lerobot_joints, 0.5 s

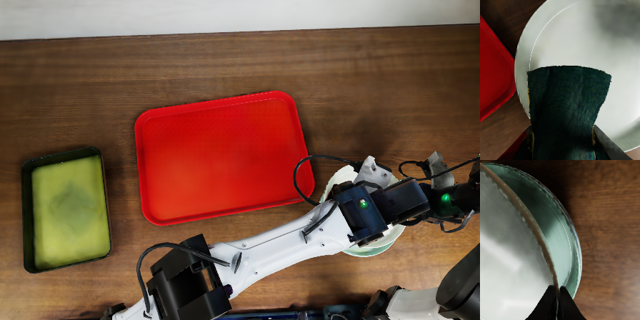R joints -38 92 55 -60 -19 -28, 218 -347 81, 11 33 -94, -15 -93 -34, 3. L joints -70 123 111 -60 -16 -36, 213 -197 154, 37 -19 -91, -50 -87 -2, 36. Camera 27 26 909, 36 -2 -93, -5 -100 0
{"right_j1.pos": -38.0, "right_j2.pos": 91.7, "right_j3.pos": 54.6, "right_j4.pos": -60.3, "right_j5.pos": -18.6, "right_j6.pos": -28.1, "right_grip.pos": 4, "left_j1.pos": -70.4, "left_j2.pos": 122.6, "left_j3.pos": 111.1, "left_j4.pos": -59.5, "left_j5.pos": -16.3, "left_j6.pos": -36.4, "left_grip.pos": 39}

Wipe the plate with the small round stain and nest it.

{"right_j1.pos": -37.8, "right_j2.pos": 93.7, "right_j3.pos": 53.5, "right_j4.pos": -59.8, "right_j5.pos": -16.4, "right_j6.pos": -28.2, "right_grip.pos": 0, "left_j1.pos": -69.7, "left_j2.pos": 119.8, "left_j3.pos": 108.9, "left_j4.pos": -59.5, "left_j5.pos": -16.3, "left_j6.pos": -36.3, "left_grip.pos": 34}
